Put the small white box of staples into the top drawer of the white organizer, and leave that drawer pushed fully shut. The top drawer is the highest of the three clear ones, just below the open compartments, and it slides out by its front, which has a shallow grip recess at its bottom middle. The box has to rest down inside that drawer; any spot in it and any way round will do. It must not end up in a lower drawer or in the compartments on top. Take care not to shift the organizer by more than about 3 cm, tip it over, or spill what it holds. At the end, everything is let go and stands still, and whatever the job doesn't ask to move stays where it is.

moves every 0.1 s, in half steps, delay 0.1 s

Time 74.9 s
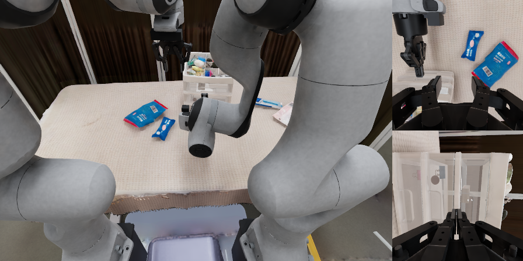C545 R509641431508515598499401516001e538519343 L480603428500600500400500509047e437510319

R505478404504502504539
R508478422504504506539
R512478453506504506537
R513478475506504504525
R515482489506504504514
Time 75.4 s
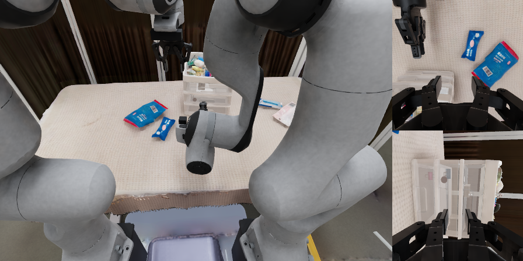C545 R507640419507516599499401516038e536517337 L480603428500600500400500509047e437510319

R514486493504506504500
R514486493504506504500
R512486493504506504500
R508488492504504504500
R504490492
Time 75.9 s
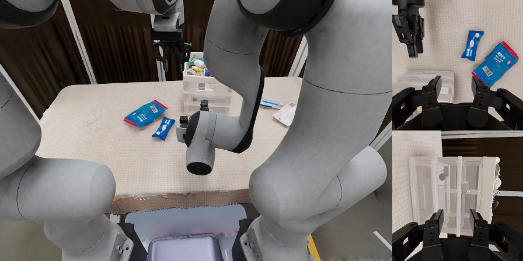C545 R509639418509514599500401514040e536516336 L480603428500600500400500509047e437510319

R502494494
R500496498
hold
hold
hold
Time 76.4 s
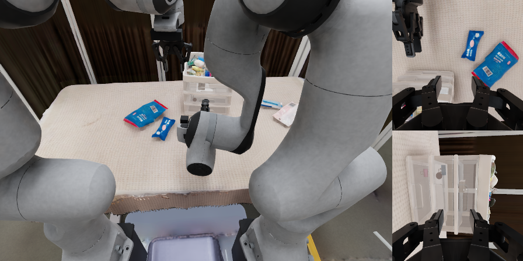C545 R509638418509513599501401513040e536516334 L480603428500600500400500509047e437510319

hold
hold
hold
hold
hold
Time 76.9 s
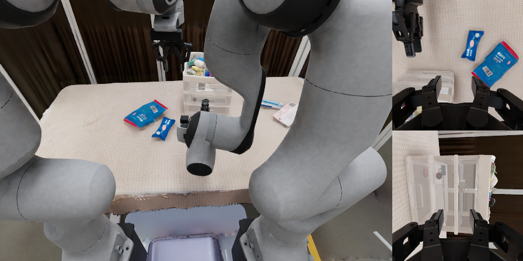C545 R509638418509513599501401513040e536516334 L480603428500600500400500509047e437510319

hold
hold
hold
hold
hold
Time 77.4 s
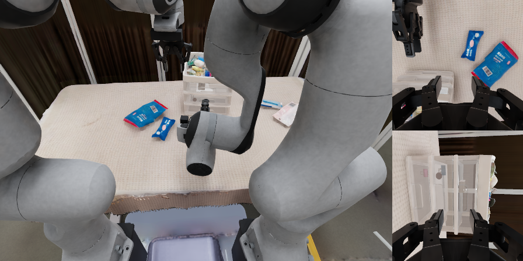C545 R509638418509513599501401513040e536516334 L480603428500600500400500509047e437510319

hold
hold
hold
hold
hold
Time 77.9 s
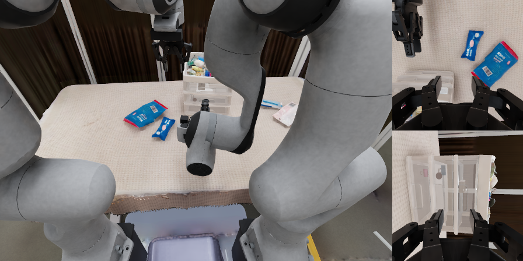C545 R509638418509513599501401513040e536516334 L480603428500600500400500509047e437510319

done
